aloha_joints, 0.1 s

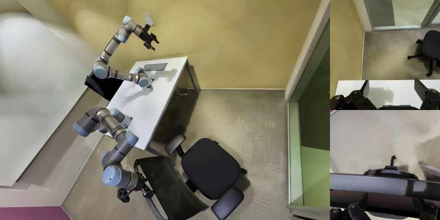R joints -109 -132 -52 -81 90 94, 713 -671 198, 9 -4 -100, -91 40 -10, 87. L joints -44 -53 -110 -85 70 42, 373 344 425, 49 2 -87, 1 -100 -1, 87. Camera 1159 -544 970, -56 37 -74, 82 38 -42
[-0.762, -0.919, -1.922, -1.487, 1.223, 0.726, 1.00, -1.900, -2.304, -0.899, -1.409, 1.565, 1.645, 0.99]

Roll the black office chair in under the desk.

[-0.762, -0.919, -1.922, -1.487, 1.223, 0.726, 1.00, -1.888, -2.308, -0.895, -1.410, 1.566, 1.629, 1.00]
